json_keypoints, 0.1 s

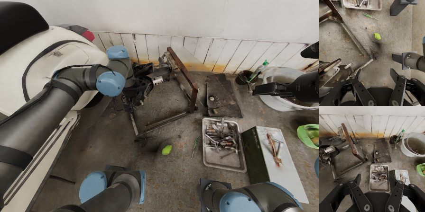R 376 -336 620, 49 1 -87, -1 -100 -1, 87. L 386 198 411, -20 -4 -98, -98 9 20, 88. Camera 101 -3 953, 49 11 -86, 13 -99 -5
{"right": {"points": [316.8, -336.8, 724.5, 375.9, -282.4, 620.6, 375.4, -389.4, 619.4]}, "left": {"points": [410.5, 202.8, 528.0, 333.5, 202.6, 421.3, 438.5, 192.9, 399.9]}}

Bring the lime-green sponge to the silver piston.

{"left": {"points": [408.1, 155.0, 482.5, 323.6, 185.8, 386.5, 413.6, 138.0, 352.2]}}
